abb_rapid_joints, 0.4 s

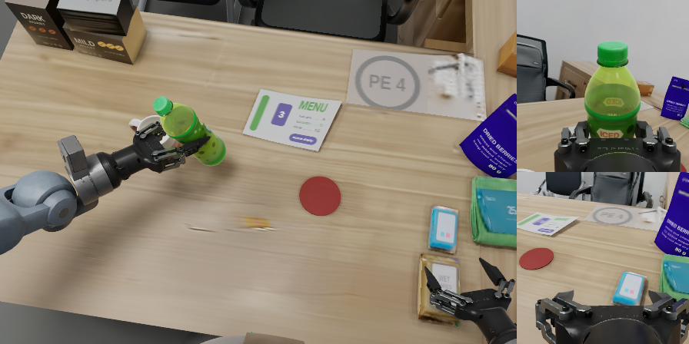R joints -118 70 69 135 25 -29 -31, 296 -321 106, 77 24 -59, 29 -96 -1, 103. L joints 143 8 -70 -110 -88 -24 21, 469 188 167, 65 -73 -21, -68 -68 27, 60. Camera 120 18 924, 35 5 -94, 15 -99 0
T_ROB_R: MoveAbsJ [-117.7,70.2,69.1,135.5,25.2,-28.9,-31.1], vmax, fine, tool0;
T_ROB_R: g_MoveTo 103.2;
T_ROB_L: MoveAbsJ [142.5,8.3,-70.4,-109.5,-88.0,-24.4,20.7], vmax, fine, tool0;
T_ROB_L: g_MoveTo 59.9;

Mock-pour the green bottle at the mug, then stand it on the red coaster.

T_ROB_L: MoveAbsJ [143.3,7.7,-70.9,-109.2,-89.1,-25.0,22.1], vmax, fine, tool0;
T_ROB_L: g_MoveTo 19.2;
